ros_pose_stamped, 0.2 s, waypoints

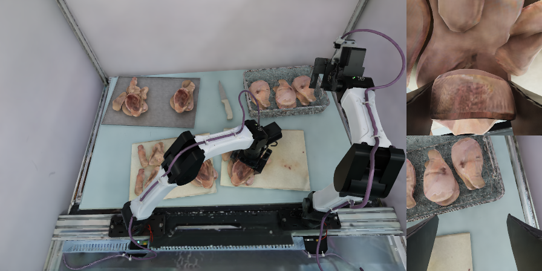R 419 -396 256, 80 -17 -57, -21 -98 0, 83. L 210 -106 26, 16 -3 -99, -54 -84 -6, 76. Camera -200 16 931, 53 4 -85, -2 -100 -6
right_pose: {position: {x: 0.4188, y: -0.3963, z: 0.2559}, orientation: {x: 0.881, y: -0.094, z: 0.462, w: 0.049}}
right_gripper: {position: 0.0831}
left_pose: {position: {x: 0.2098, y: -0.1059, z: 0.0257}, orientation: {x: -0.955, y: 0.285, z: -0.081, w: 0.006}}
left_gripper: {position: 0.0755}

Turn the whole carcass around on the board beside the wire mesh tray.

right_pose: {position: {x: 0.4070, y: -0.3808, z: 0.2386}, orientation: {x: 0.898, y: -0.118, z: 0.421, w: 0.048}}
right_gripper: {position: 0.0834}
left_pose: {position: {x: 0.2099, y: -0.1048, z: 0.0198}, orientation: {x: -0.953, y: 0.291, z: -0.080, w: 0.010}}
left_gripper: {position: 0.0834}
